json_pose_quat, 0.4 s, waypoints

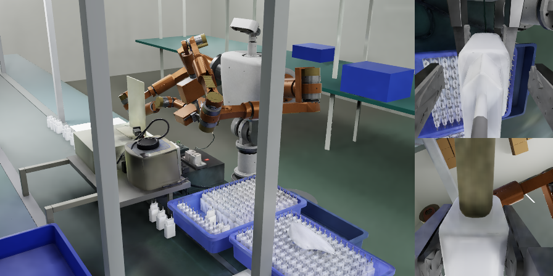R 239 59 375, 0 100 0, -94 0 35, 23. L 253 58 417, -34 -2 -94, -94 -1 34, 46. Camera 1241 1540 933, -53 -78 -34, -83 56 0
{"right": {"position": [0.239, 0.059, 0.375], "rotation": [0.403, -0.405, 0.581, 0.580], "gripper": 0.023}, "left": {"position": [0.253, 0.058, 0.417], "rotation": [0.129, 0.701, -0.693, -0.113], "gripper": 0.046}}

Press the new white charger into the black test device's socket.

{"right": {"position": [0.240, 0.058, 0.377], "rotation": [0.405, -0.404, 0.582, 0.577], "gripper": 0.016}, "left": {"position": [0.256, 0.058, 0.425], "rotation": [0.129, 0.702, -0.692, -0.111]}}
